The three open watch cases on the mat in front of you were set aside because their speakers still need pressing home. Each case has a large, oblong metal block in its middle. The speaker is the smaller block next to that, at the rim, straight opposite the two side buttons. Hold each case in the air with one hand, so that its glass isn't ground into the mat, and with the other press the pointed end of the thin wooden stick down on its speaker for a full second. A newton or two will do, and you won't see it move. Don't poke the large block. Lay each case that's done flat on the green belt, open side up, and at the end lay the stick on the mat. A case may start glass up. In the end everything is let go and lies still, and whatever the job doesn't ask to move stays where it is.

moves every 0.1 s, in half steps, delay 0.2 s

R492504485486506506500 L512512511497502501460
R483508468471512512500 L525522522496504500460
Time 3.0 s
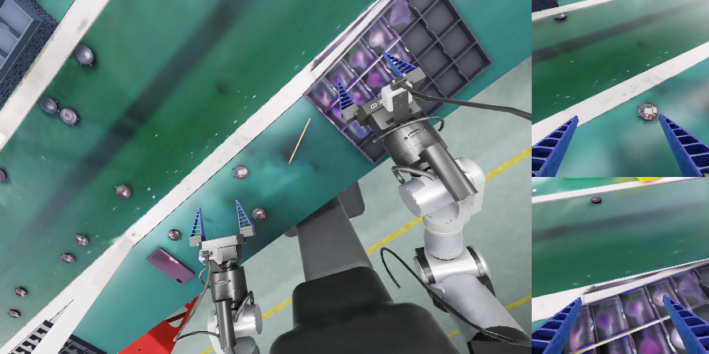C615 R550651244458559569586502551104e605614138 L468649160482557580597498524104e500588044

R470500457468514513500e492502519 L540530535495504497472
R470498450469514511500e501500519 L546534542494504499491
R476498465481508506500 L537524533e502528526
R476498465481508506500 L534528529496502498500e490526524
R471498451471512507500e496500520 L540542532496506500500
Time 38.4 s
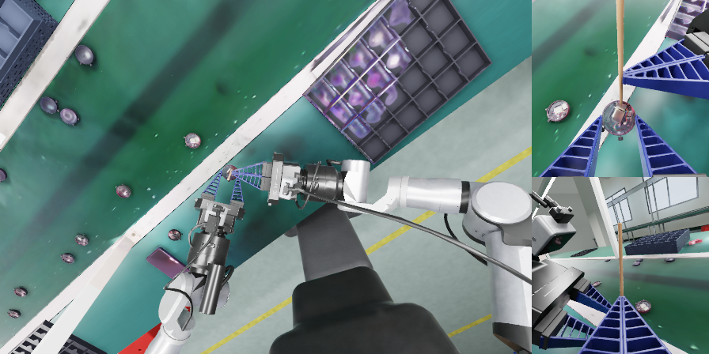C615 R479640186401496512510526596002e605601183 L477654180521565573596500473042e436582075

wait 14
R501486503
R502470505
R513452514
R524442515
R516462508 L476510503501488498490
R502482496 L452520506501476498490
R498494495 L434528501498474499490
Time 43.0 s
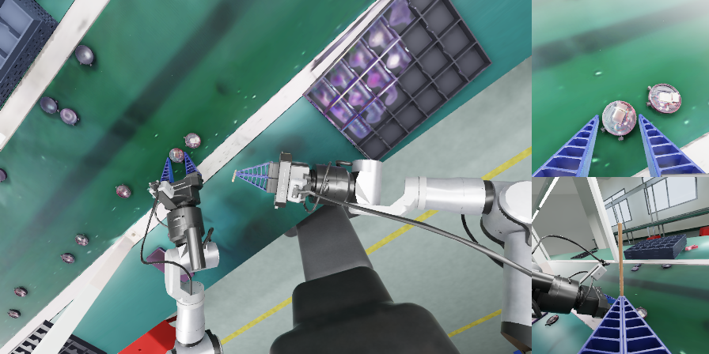C615 R483632189401496512510526596002e611597185 L436674185476564573595499533052e455601074

L498504495
L500502496
hold
hold
hold
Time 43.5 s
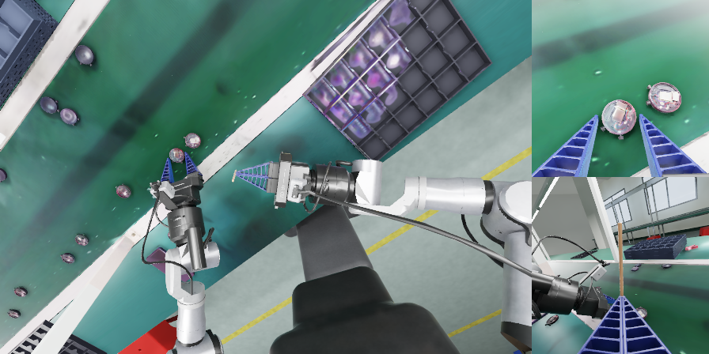C615 R483632189401496512510526596002e611597185 L436674184475564573595499532053e456601073

hold
L498480487500498500509
L496460473500498500509
L493458453501494498505
L491466439501490498500
L489476435498490499500
L489480435500490500500
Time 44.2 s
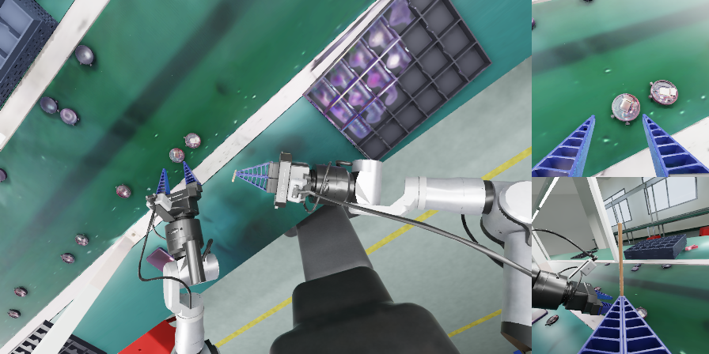C615 R483632189401496512510526596002e611597185 L435668177473564572593499536061e456597066

L489484431500490500500
L492488430498490499500
L490490434500490500500
L489492431500490500500
L490496429501488498500
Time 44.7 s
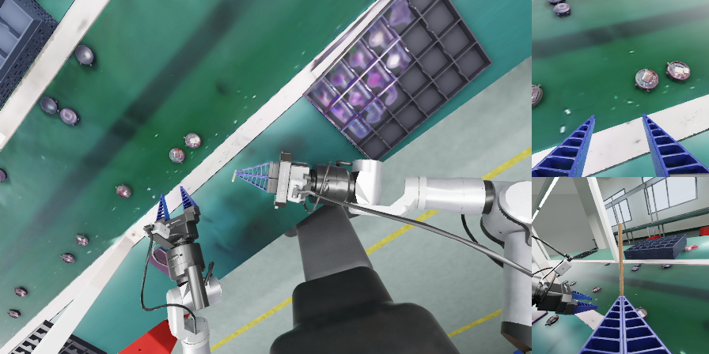C615 R483632189401496512510526596002e611597185 L432664160467564569590500544061e462589053

L489496431500490500500
L488500428500490500500
L489500431500490500500
L489502431498488499500
L488504428498488499500
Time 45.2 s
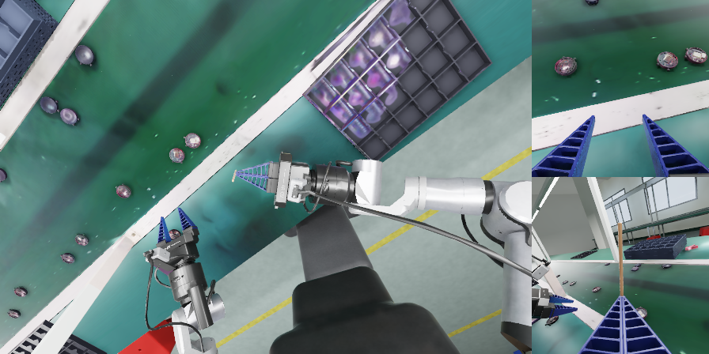C615 R483632189401496512510526596002e611597185 L429662143461564566586499551061e472582043

L489504431500490500500
L488510433500490500500
L489512440500490500500
L490512450498492499500
L494510461498494499500
